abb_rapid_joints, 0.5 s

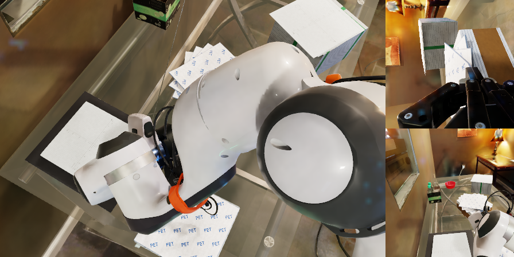R joints -6 47 45 -125 -104 76 69, 534 104 93, 58 -78 -24, -14 19 -97, 3. Camera 151 201 801, 45 -6 -89, -3 -100 6
MoveAbsJ [-6.2,47.2,45.4,-125.4,-104.2,75.6,68.8], vmax, fine, tool0;
g_MoveTo 3.0;

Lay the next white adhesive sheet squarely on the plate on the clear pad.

MoveAbsJ [-9.4,43.3,48.8,-127.3,-102.4,76.3,66.6], vmax, fine, tool0;
g_MoveTo 0.0;
